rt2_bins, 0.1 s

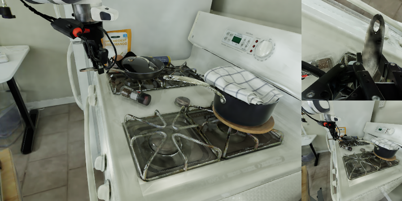R 461 227 101, 6 0 -100, -9 100 0, 30. Camera 229 -367 366, 54 65 -54, 79 -61 5

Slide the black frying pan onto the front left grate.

0 125 129 128 128 128 128 254
